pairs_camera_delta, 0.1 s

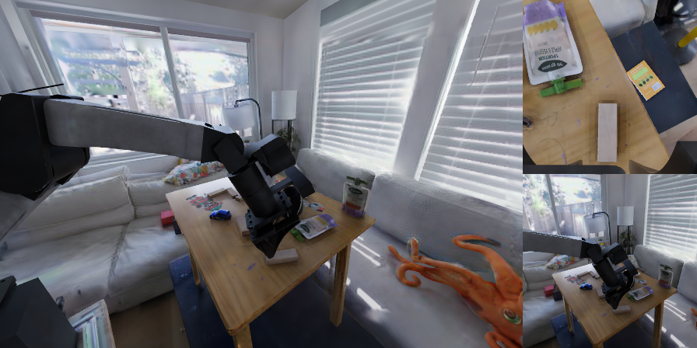R 12 161 414, 47 79 40, 16 37 -92, 52. Camera 355, -3 -92 -38

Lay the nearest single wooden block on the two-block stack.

position x=+18 y=+2 z=+3 rotation rx=+0.5 ry=+1.1 rz=-1.6 grip=-1
